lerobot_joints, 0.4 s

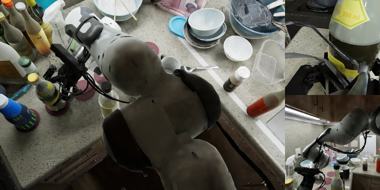R joints 28 49 -5 -84 64 90 42, 455 461 93, -65 67 -37, 71 70 1, 68. Camera 156 201 853, 37 -8 -92, -4 -100 7
{"j1.pos": 28.1, "j2.pos": 49.2, "j3.pos": -4.8, "j4.pos": -84.3, "j5.pos": 63.6, "j6.pos": 90.4, "j7.pos": 41.6, "grip.pos": 77}

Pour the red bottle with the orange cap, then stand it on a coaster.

{"j1.pos": 26.5, "j2.pos": 48.3, "j3.pos": -5.3, "j4.pos": -84.5, "j5.pos": 63.7, "j6.pos": 89.3, "j7.pos": 42.5, "grip.pos": 100}
